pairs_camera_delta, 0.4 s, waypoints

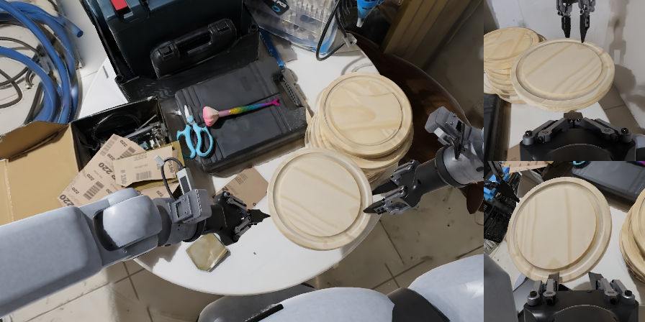R 250 78 817, -47 38 80, 46 -66 59, 47. L 48 107 818, 73 6 68, 22 92 -32, 0. Camera 1021, 0 -33 -94

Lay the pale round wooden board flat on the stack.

R: position x=+21 y=-43 z=+11 rotation rx=-0.4 ry=-1.5 rz=+0.2 grip=-2 | L: position x=+32 y=-47 z=+11 rotation rx=+0.4 ry=+0.8 rz=+0.1
